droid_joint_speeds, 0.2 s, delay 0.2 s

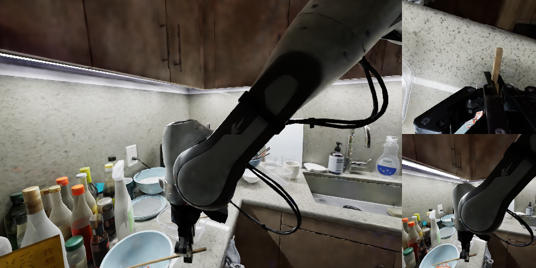R joints 19 14 10 -126 -4 140 -13, 483 267 99, -1 -1 -100, -71 70 0, 6. Camera 174 445 478, 79 -59 -18, -60 -80 -3

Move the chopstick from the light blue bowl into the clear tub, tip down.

[-0.07, -0.36, -0.07, 0.11, 0.11, -0.47, -0.16, 1.00]
